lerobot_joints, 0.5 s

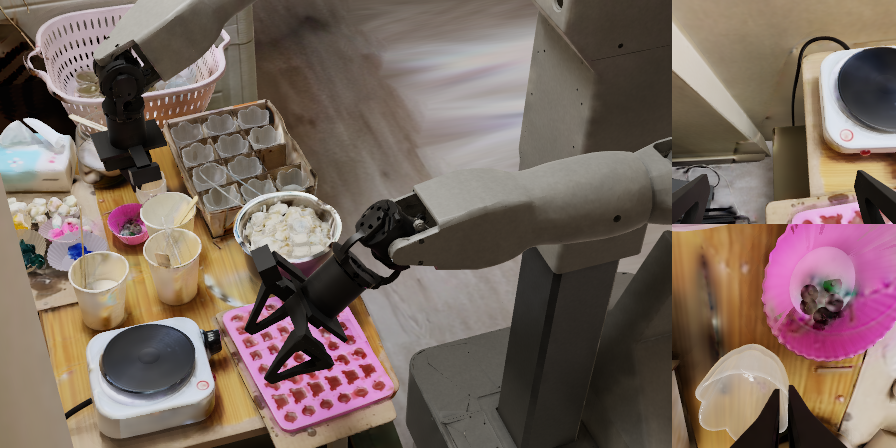R joints -46 -24 63 46 28 -14 66, 676 -214 52, 0 0 -100, 100 8 0, 5. L joints -5 8 -1 -98 0 41 0, 599 278 166, 78 7 -62, -2 -99 -14, 89. Torso joints -73. Base. Head -9 58. Camera 793 1135 1173, -23 -70 -68, -95 32 0
{"right_j1.pos": -45.6, "right_j2.pos": -23.7, "right_j3.pos": 63.0, "right_j4.pos": 46.1, "right_j5.pos": 28.2, "right_j6.pos": -13.7, "right_j7.pos": 66.0, "right_grip.pos": 6, "left_j1.pos": -5.5, "left_j2.pos": 8.0, "left_j3.pos": -0.5, "left_j4.pos": -97.9, "left_j5.pos": -0.3, "left_j6.pos": 41.0, "left_j7.pos": 0.0, "left_grip.pos": 99, "t1.pos": -73.4, "forward.pos": 0.0, "left.pos": 0.0, "turn_left.pos": 0.0, "pan.pos": -8.6, "tilt.pos": 57.7}

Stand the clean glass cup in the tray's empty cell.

{"right_j1.pos": -45.3, "right_j2.pos": -26.7, "right_j3.pos": 63.0, "right_j4.pos": 53.2, "right_j5.pos": 28.2, "right_j6.pos": -15.9, "right_j7.pos": 69.4, "right_grip.pos": 0, "left_j1.pos": -5.5, "left_j2.pos": 8.0, "left_j3.pos": -0.5, "left_j4.pos": -97.9, "left_j5.pos": -0.3, "left_j6.pos": 41.0, "left_j7.pos": 0.0, "left_grip.pos": 99, "t1.pos": -73.4, "forward.pos": 0.0, "left.pos": -0.2, "turn_left.pos": 0.0, "pan.pos": -8.6, "tilt.pos": 57.7}
